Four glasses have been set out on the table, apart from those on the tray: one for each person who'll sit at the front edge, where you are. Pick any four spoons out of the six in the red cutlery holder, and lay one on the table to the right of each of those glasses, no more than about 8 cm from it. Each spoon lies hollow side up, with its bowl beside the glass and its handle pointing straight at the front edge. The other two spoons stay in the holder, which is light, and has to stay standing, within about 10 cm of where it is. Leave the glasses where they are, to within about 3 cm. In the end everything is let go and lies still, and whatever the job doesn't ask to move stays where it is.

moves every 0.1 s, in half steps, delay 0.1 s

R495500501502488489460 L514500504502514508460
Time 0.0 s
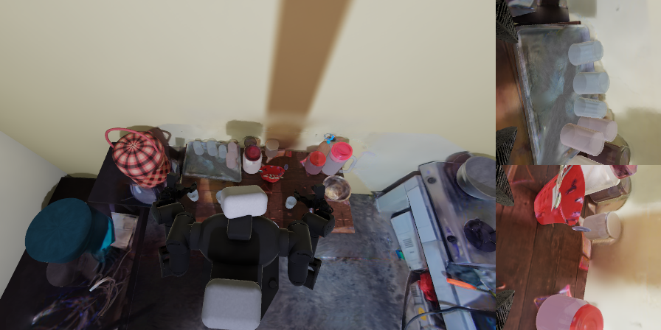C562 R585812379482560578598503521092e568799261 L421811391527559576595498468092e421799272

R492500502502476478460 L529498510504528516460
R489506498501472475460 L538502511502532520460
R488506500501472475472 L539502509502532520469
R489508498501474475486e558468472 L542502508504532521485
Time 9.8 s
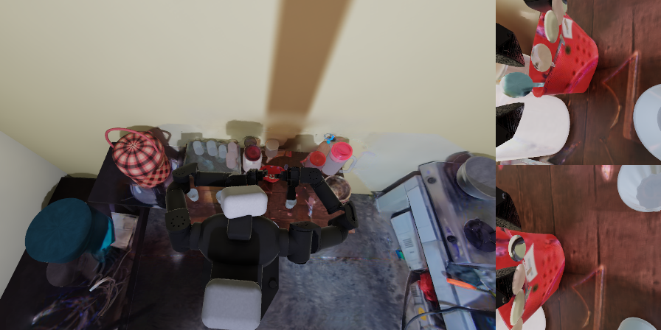C562 R557824401488590541401487499043e613767313 L527818407524579557403522511042e425761360

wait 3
R499502497500500500495 L501500498500502500495
R498502499500500500495 L501500498500502500495
R500500500500500500492 L500500500500500500492
R500498500500500500492 L499500502500500500492
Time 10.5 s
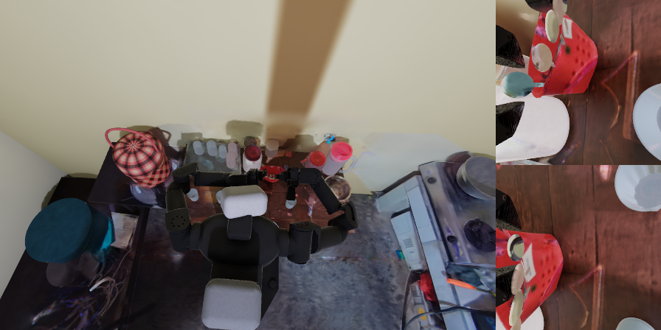C562 R557825400488591541401487499039e613767313 L527818407524579557403521512038e425761360

R502498501500500500492 L497500501500500500492
R502498501500500500492 L498500499500500500492
R502500501500500500492 L500500500500500500492
R500500500500500500492 L500500500500500500492
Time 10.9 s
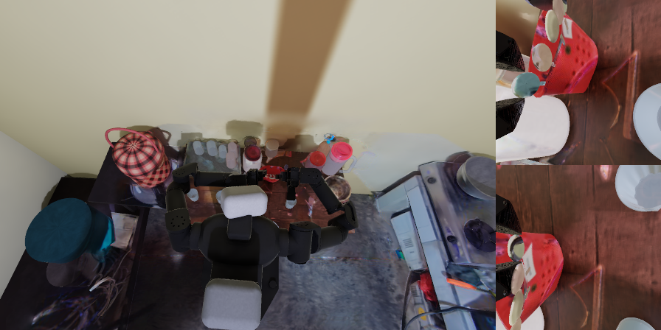C562 R557825400488590541401487498030e613767313 L527818407524579557403521512029e425761360

R500500500500500500492 L500500500500500500492
R500500500500500500495 L500500500500500500492
R500500500500500500506 L500500500500500500492
L500500500500500500492
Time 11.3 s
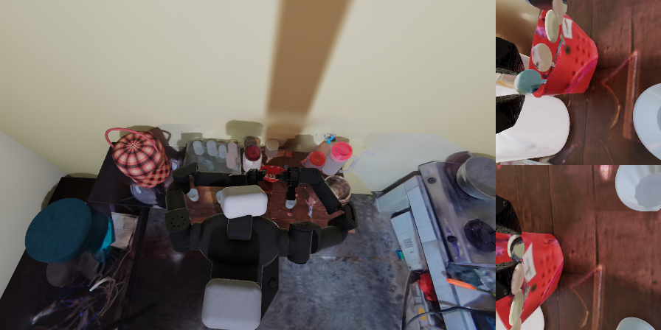C562 R557825400488590541401487498030e613767313 L527818407524579557403521512020e425761360

L500500500500500500492
L500500500500500500493
L500500500500500500494
L500500500500500500495
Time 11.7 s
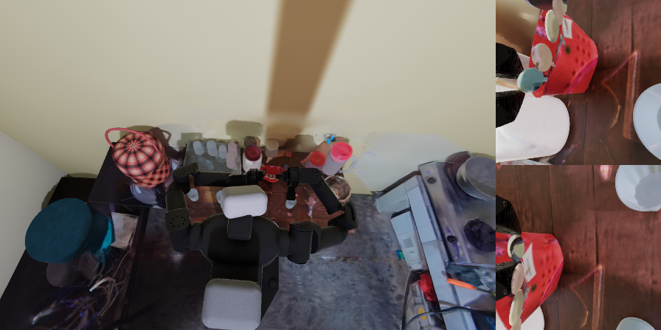C562 R557825400488590541401487498030e613767313 L527818407524579557403521512010e425761360

L500500500500500500495
L500500500500500500495
hold
hold
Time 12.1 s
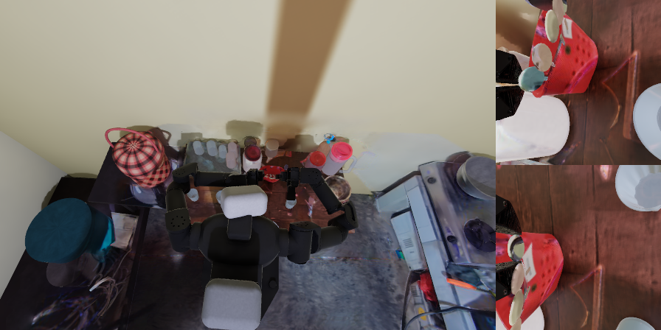C562 R557825400488590541401487498030e613767313 L527818407524579557403521512000e425760360

hold
hold
R501478494 L497480498
R503456488 L492458493497500501500
R507434492497500498500 L492436493
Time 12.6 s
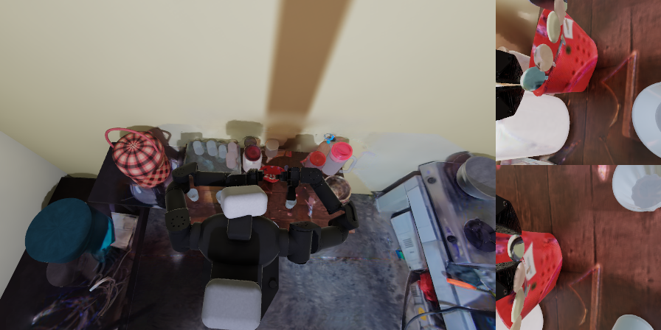C562 R557822399488591540401487498030e613766313 L526816406524579556403521512000e424759361

R507424492490500497500 L491426495
R504412498486498496500 L490418494
R504406500482498494500 L489410491
R501398505481500493500 L487404490
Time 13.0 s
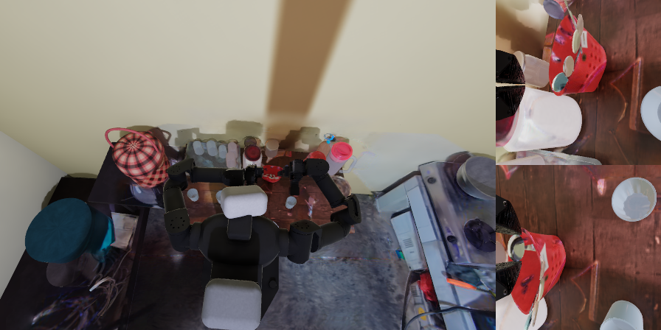C562 R558807396490595530401489499030e614758319 L524802404523580555403521511000e422754363

R500398504479500492500e488424563 L487404490
R498438508490498497500e495444536 L492440498
R502478508 L501476503
hold
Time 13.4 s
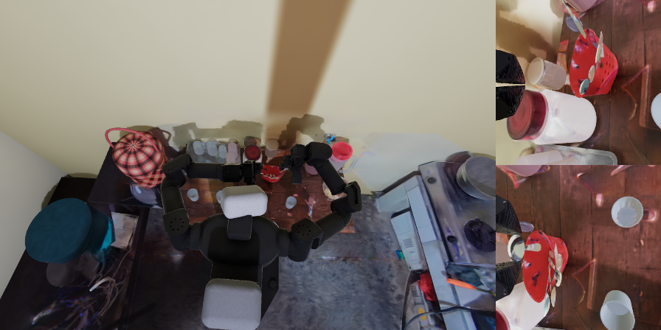C562 R558791397493598520400493499030e612748329 L522788402524579556403521512000e420748364

hold
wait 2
L510524487507502504535
L520550474512506507535
L521556464507508509527
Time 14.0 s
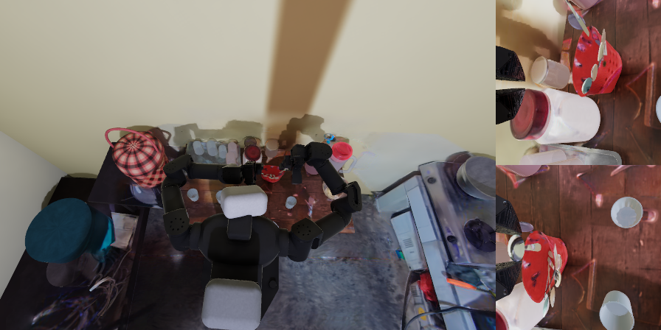C562 R558791396493598520400493499030e612748329 L523790402523577559403519513015e421749364

L518554469508508507511
L519550472509508505500
L518554466506508506500e519514500
L512530479505504503500e512500503
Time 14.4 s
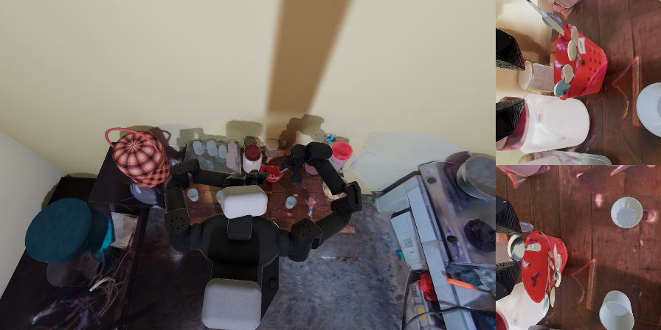C562 R558791396493598520400493499030e612748329 L526800397522574563403514519034e425754363

L509524485505506503500
L510522487505506503500
L509526485503506502500
L509522489503504502500
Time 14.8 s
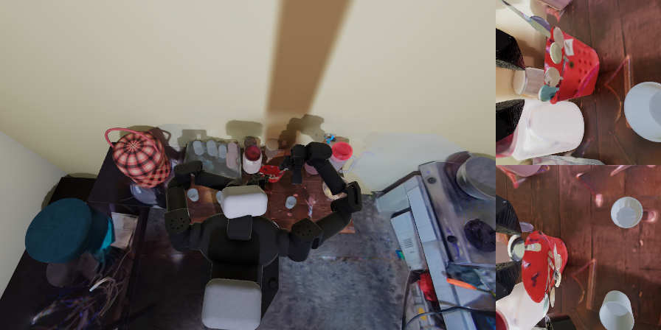C562 R558791396493598520400493499030e612748329 L528805394524572565403511523034e427755363

L505518491503504502500
L504514493
L504514493502502501500
L506512494
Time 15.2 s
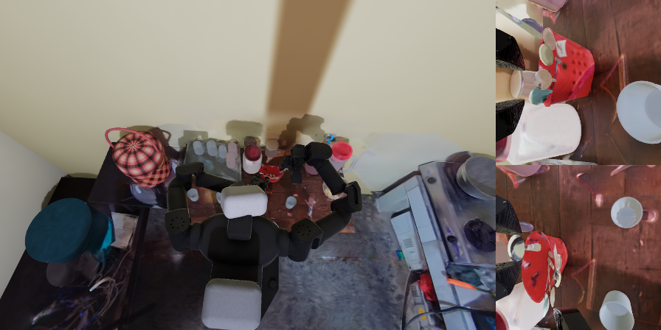C562 R558791396493598520400493499030e612748329 L529808393524571566404509525034e428756363

L507514492502502501500
L506512494503502502500e507494504
L503508495e505492503
hold
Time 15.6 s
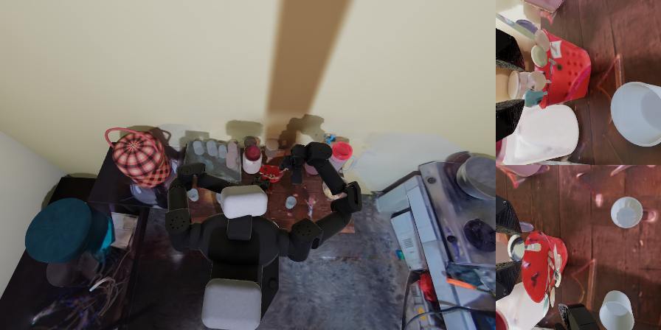C562 R558791396493598520400493499030e612748329 L530810392524570567404508526034e429757363

hold
hold
L507516509501502498500
L514530520503504499500
L509536524
